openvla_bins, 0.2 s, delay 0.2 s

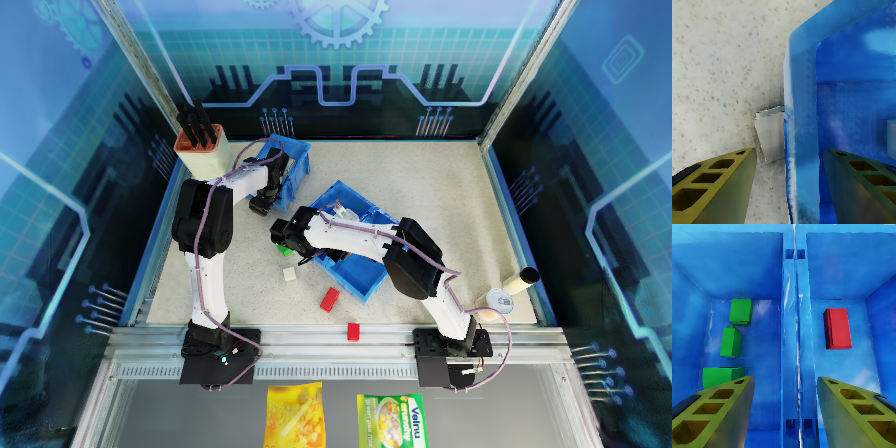R 15 42 831, 43 -4 90, 74 58 -33, 51. L -238 -71 976, -30 25 92, 38 -85 35, 51. Camera 847, 0 -50 -87

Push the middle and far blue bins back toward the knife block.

128 128 128 128 129 128 136 128 129 128 128 128 128 133
